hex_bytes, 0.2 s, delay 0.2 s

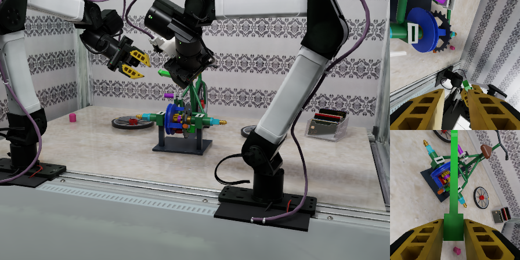R -12 164 1066, 0 63 78, 66 -59 47, 21. L -141 162 1215, 83 49 -25, 53 -84 13, 24. Camera 398, 0 27 96, 100 -1 0

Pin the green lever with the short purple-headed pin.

8BF7408F77C0735AC4FFF89B75F7E17438D2B34B9F
